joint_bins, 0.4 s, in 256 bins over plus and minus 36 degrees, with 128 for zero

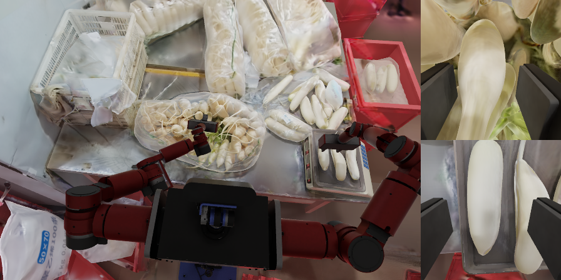R joints 22 62 88 68 -18 31 -13, 465 -542 215, 17 -11 -98, -2 -99 11, 59. L joints -126 -117 143 -38 19 56 -63, 613 82 115, 63 -9 -77, -9 -100 4, 45. Camera -104 13 1317, 45 3 -89, 9 -100 1

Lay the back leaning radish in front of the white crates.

128 128 128 128 128 128 128 187 130 130 129 124 130 128 129 1
